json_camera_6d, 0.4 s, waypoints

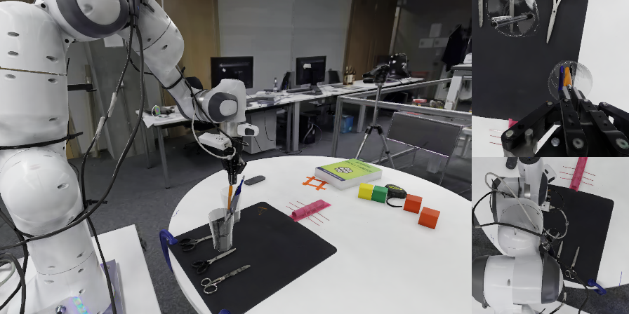R -12 84 928, -1 96 28, -63 -23 75, 7. Camera 579, -3 -93 -37
{"arm": {"position": [-0.012, 0.084, 0.928], "rotation": [-0.779, 0.172, -0.602, -0.626, -0.226, 0.746], "gripper": 0.007}}

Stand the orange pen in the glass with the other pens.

{"arm": {"position": [-0.011, 0.093, 0.936], "rotation": [-0.781, 0.172, -0.601, -0.625, -0.230, 0.746], "gripper": 0.000}}
